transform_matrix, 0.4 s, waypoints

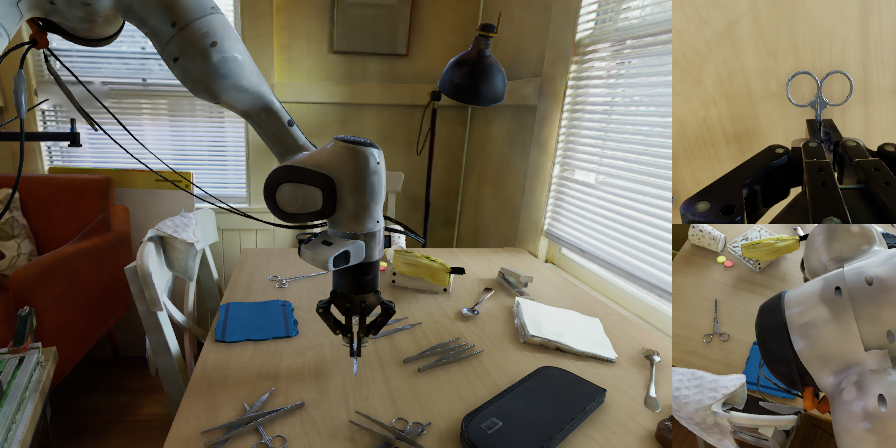R 567 -41 43, 4 0 -100, 87 -49 4, 5. Camera 252 -579 432, 43 86 -27, 90 -44 3
matrix: 0.485 0.873 0.045 0.567 0.874 -0.486 0.004 -0.041 0.025 0.037 -0.999 0.043; gripper: 0.005

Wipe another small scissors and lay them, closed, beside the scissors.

matrix: 0.405 0.911 0.075 0.527 0.896 -0.412 0.166 0.021 0.183 0.000 -0.983 0.084; gripper: 0.000
